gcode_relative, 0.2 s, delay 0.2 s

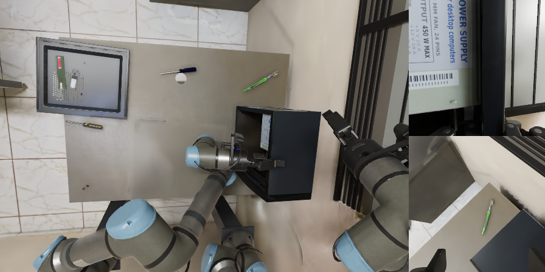R 630 -384 545, 42 -13 -90, -65 -73 -20, 87. L 476 -349 363, 0 -97 25, -1 25 97, 17. Camera 684 49 1058, -16 -18 -97, 4 -98 18

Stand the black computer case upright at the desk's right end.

T1 G91 G1 X0.0 Y0.0 Z0.0 A0.0 B0.0 C0.0 S87.6
T2 G91 G1 X-1.0 Y-0.1 Z2.2 A-0.1 B-0.2 C-0.1 S0.1
